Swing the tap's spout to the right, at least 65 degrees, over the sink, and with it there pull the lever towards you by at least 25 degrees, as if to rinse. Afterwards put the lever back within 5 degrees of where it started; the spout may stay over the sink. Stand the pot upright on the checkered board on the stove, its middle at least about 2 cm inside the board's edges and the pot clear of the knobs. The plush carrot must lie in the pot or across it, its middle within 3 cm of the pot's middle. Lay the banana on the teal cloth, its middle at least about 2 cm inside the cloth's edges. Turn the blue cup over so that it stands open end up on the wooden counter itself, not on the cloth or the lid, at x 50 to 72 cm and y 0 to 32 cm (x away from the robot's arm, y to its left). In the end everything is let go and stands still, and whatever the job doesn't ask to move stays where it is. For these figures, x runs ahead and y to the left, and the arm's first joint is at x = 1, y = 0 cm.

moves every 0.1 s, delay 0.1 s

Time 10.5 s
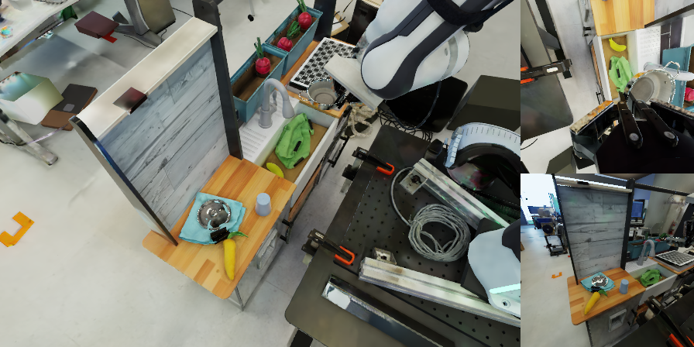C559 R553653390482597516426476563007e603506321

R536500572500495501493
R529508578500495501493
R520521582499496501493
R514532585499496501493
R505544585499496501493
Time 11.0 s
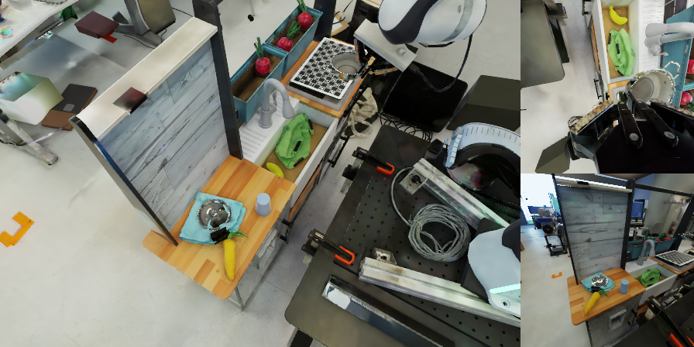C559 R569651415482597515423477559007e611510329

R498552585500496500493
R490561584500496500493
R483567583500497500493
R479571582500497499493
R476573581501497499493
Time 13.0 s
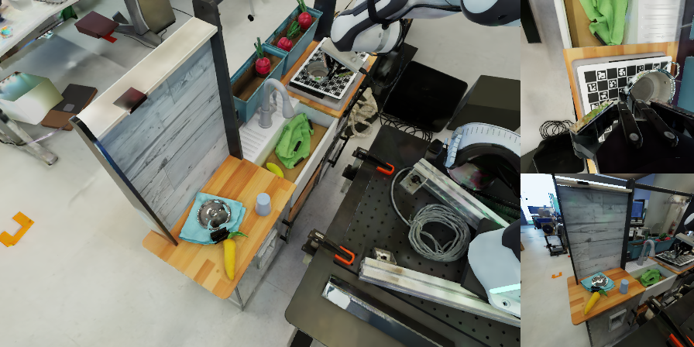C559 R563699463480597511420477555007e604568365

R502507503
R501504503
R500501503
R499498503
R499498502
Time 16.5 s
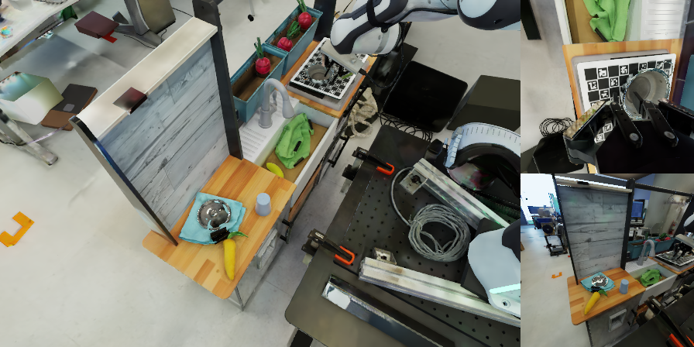C559 R563699464481597512419478555028e604568365

R508463461504493499520
R507469439508488498520
R505479418510483497536
R503485404511480497527
R502486398511479496530
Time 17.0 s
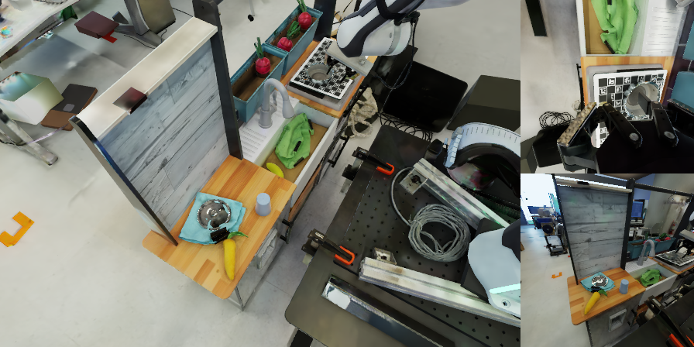C559 R564690450482597517414476546052e604550361

R502483399512479496522
R502481402512479495519
R502479405512478494511
R495480416511481494500
R486482426510484495500
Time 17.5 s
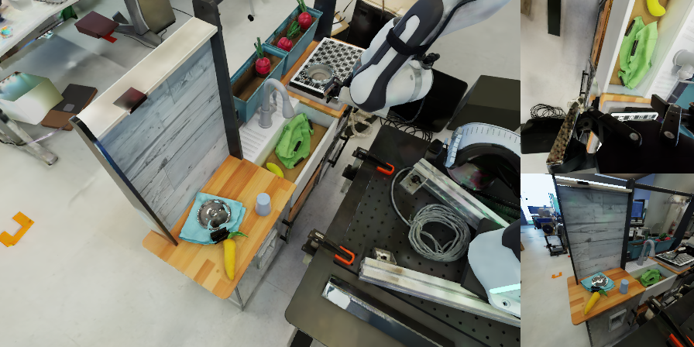C559 R562688414482596524405477521085e599535352

R468485444508489497500
R454489458506493498500
R444492469505497499500
R438494474505499500500
R437496479504500501500
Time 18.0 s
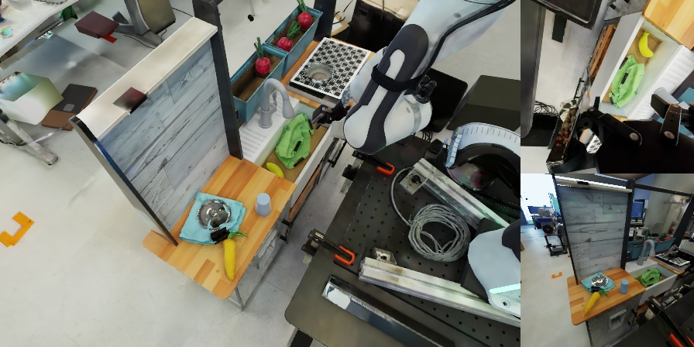C559 R549686390483595526402480509084e584530340

R436497483504500501500
R439500501503500501500
R442504516
R448507533
R454510544
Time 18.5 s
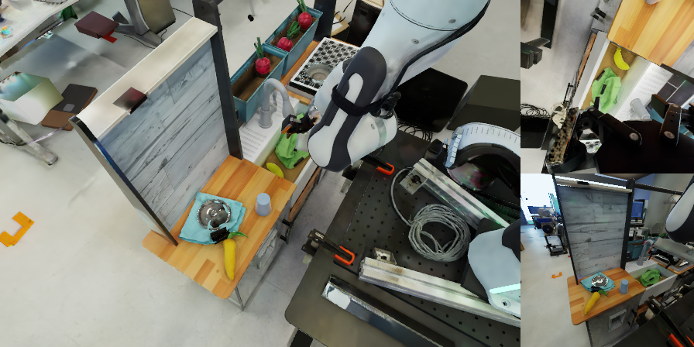C559 R527683383482595527402480507084e571530329

R468513548
R479515549
R487515541
R490514533
R497512524
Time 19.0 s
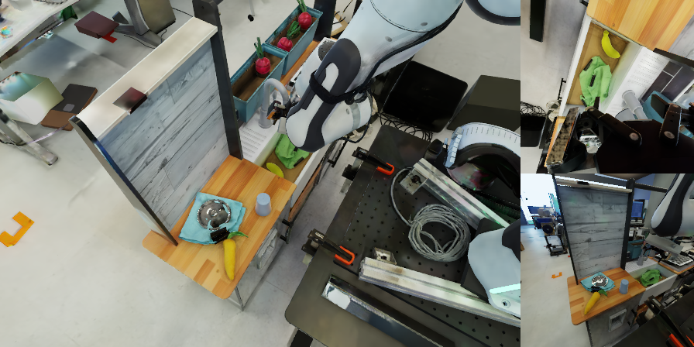C559 R520684396483594528403480510084e567534330

R502510517
R515508516502497500500
R525507516502497500500
R531506521502497501500
R534504525502497502500
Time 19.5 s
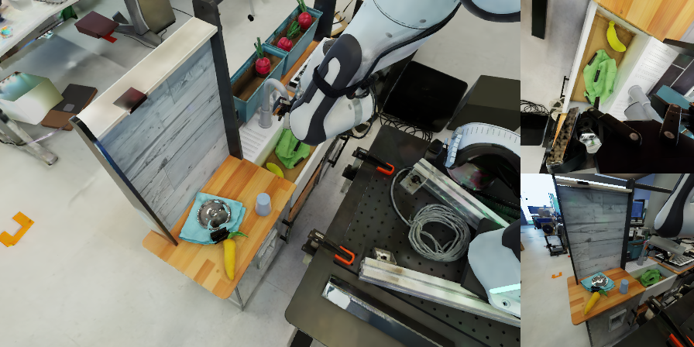C559 R526686400485595528402481511084e570536334

R531503531503498503500
R527502536504498505500
R520502541505499508500
R514504544506500510500
R507507548507501512500
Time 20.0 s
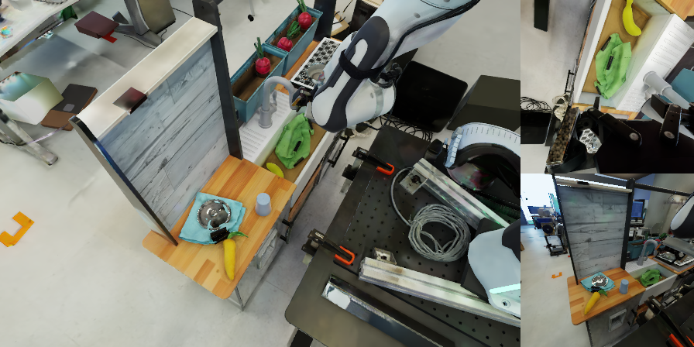C559 R539686410482594530403477512084e581537344

R501509552508502514500
R492511554508503515500
R486512555508504516500
R481512551508504516500
R478512547508504515500
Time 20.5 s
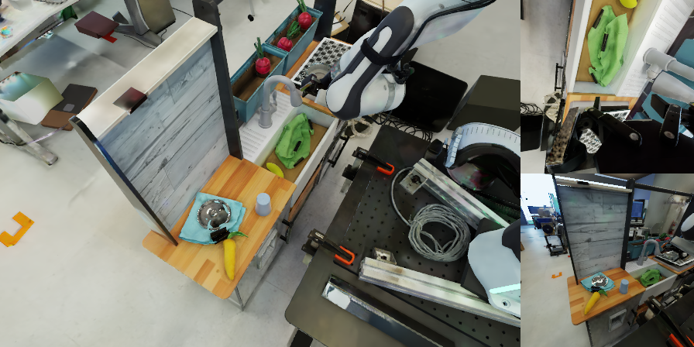C559 R542687424470589536408463515084e596544355

R477511542508504514500
R477510539508504514500
R478508535507504513500
R481507533506504512500
R486506529505504509500
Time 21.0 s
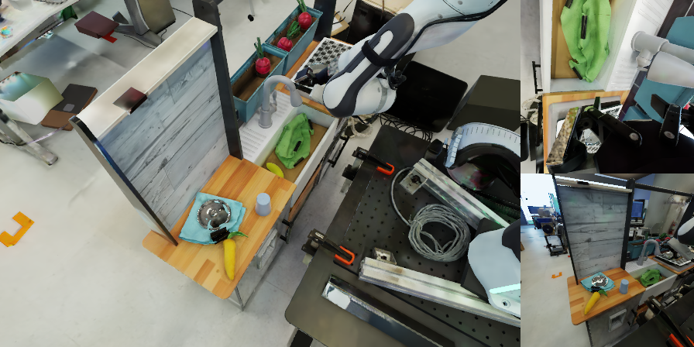C559 R537689434460582541415451516084e603554362

R489504525505504508500
R492503521505503506500
R493502517504503505500
R495502511504502504500
R495501506504502504500
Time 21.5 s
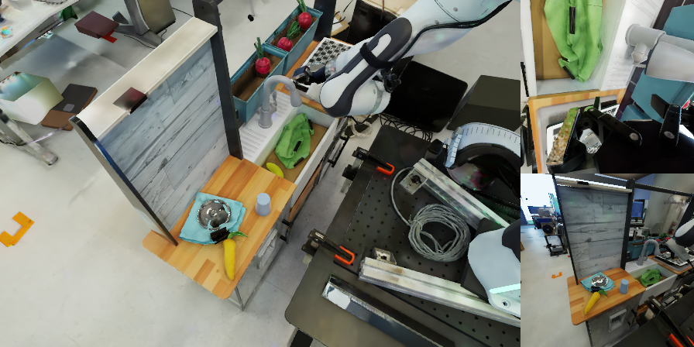C559 R534690437457580543417446517084e605559364

R494501497504502503500
R493502487503502503500
R489503484503502502500
R485502484503502502500
R478501494503503502500
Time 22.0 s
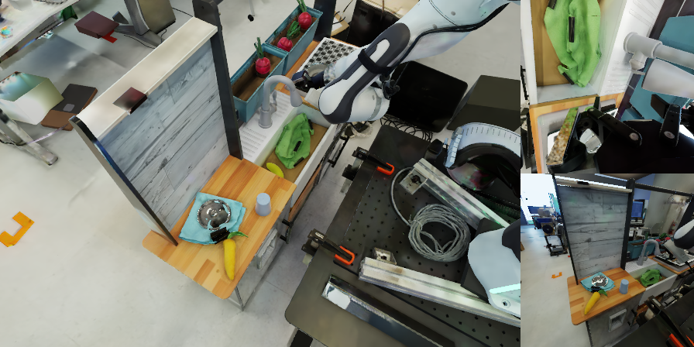C559 R532691432456579543418445516084e603560364

R473500503503503501500
R471500510503503501500
R470501515503503501500
R477502517503503501500
R483505517502503500500
